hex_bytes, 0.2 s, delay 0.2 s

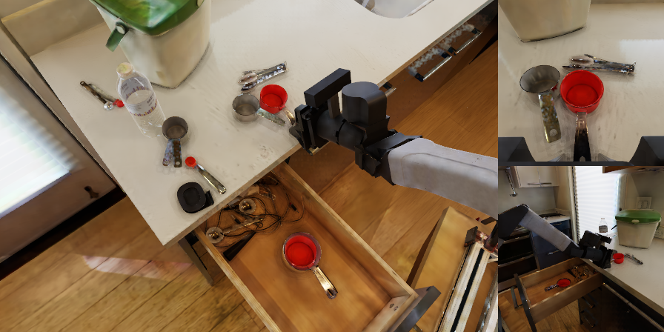R 123 602 403, -56 48 68, 77 1 64, 38. Camera 615, 1 89 45, 100 -1 0

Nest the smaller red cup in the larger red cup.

8047FE7FE7FE7E17F9FFF
